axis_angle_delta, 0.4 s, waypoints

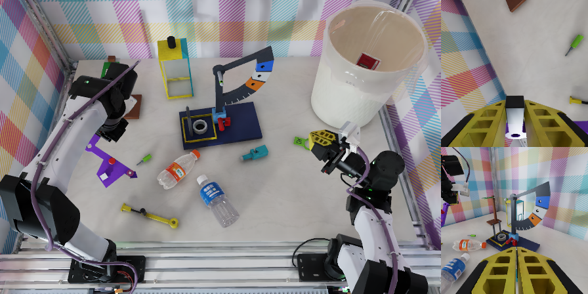R 269 -233 243, 69 72 3, 72 -69 -1, 0. L 314 308 219, 27 43 -86, -39 -77 -50, 18. Camera -166 -6 948, 50 1 -87, -1 -100 -1

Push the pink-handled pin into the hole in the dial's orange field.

right position: -0.1 0.0 0.2; rotation: 0.21 -0.93 0.32 0.3
left position: 6.3 -5.1 1.7; rotation: 0.25 -0.95 -0.20 17.2; gripper: 0.0
